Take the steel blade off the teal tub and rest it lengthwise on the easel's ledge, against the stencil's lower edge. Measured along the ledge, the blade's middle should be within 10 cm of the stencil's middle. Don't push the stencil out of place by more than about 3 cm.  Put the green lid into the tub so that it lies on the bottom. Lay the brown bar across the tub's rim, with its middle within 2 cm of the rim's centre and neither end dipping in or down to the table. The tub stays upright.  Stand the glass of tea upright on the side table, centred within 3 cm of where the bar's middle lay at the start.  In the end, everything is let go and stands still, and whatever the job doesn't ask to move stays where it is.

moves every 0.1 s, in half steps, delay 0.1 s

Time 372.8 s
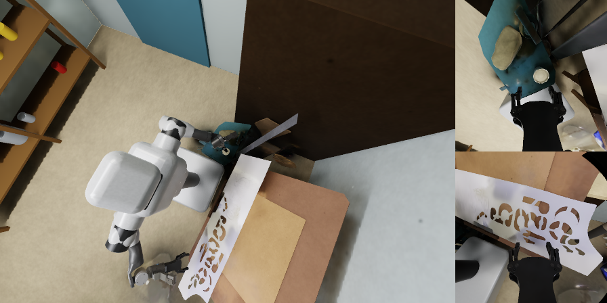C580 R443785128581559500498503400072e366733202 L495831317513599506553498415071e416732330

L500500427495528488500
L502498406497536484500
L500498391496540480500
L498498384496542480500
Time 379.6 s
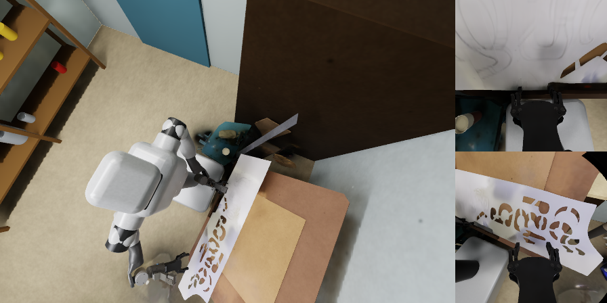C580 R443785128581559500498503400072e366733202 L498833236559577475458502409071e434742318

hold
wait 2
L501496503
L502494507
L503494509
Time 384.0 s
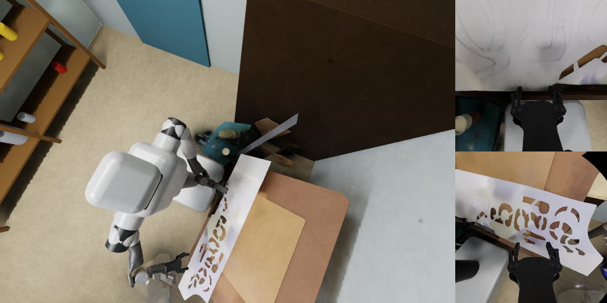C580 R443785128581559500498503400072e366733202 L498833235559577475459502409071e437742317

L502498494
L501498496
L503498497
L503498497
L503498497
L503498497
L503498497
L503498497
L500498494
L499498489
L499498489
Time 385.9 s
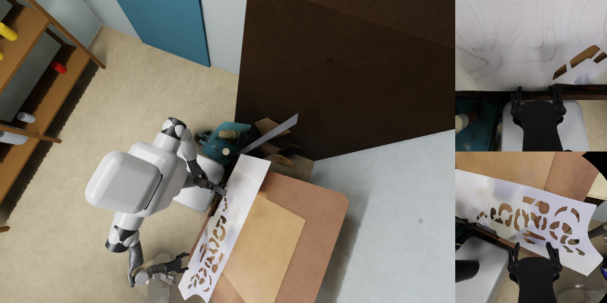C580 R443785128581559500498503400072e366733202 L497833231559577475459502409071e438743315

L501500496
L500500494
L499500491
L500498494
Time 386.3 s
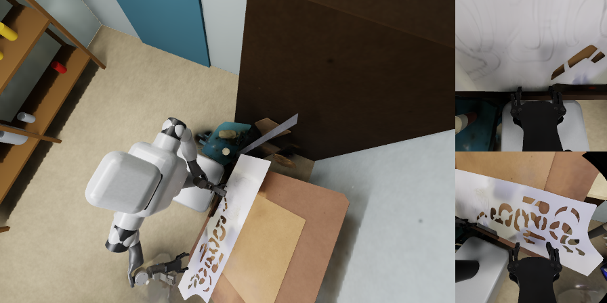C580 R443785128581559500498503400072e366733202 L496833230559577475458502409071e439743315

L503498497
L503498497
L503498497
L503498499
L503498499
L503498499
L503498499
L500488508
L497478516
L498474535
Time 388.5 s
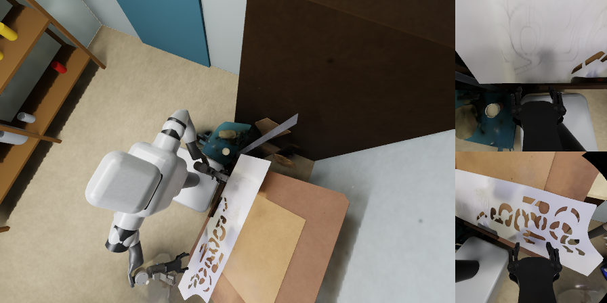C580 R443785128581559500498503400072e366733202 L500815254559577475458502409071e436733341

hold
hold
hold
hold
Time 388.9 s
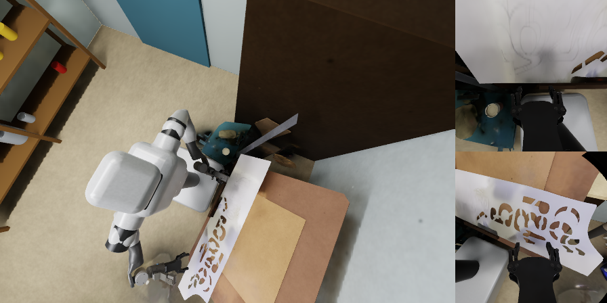C580 R443785128581559500498503400072e366733202 L500815254559577475458502409071e436733341

hold
hold
hold
hold
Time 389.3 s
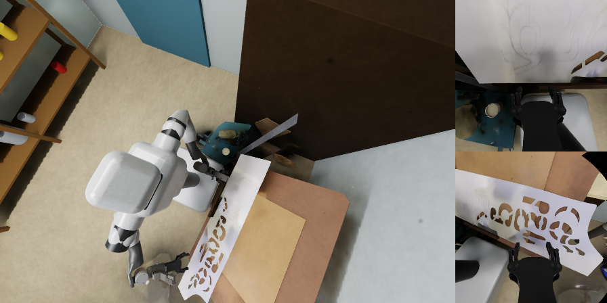C580 R443785128581559500498503400072e366733202 L500815254559577475458502409071e436733341

hold
hold
hold
hold
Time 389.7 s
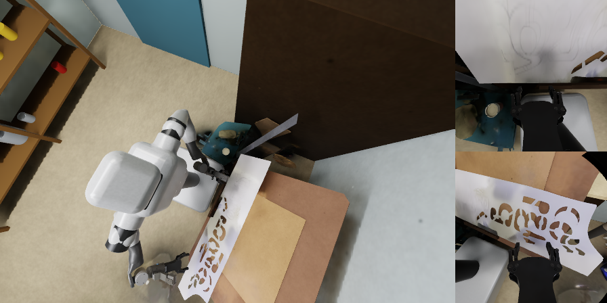C580 R443785128581559500498503400072e366733202 L500815254559577475458502409071e436733341

done
